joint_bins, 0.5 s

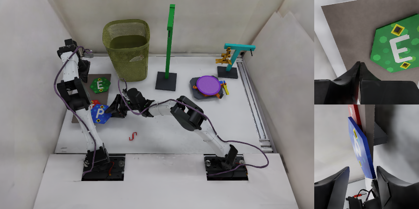R joints 57 144 101 25 -27 81, 260 301 72, 7 96 -29, -3 -28 -96, 48. L joints 18 135 132 -72 4 25, 462 457 103, 25 0 -97, -13 -99 -4, 0. Camera -190 44 943, 50 -1 -87, -1 -100 0

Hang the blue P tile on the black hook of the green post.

128 129 128 129 127 129 0 128 128 128 128 128 128 0
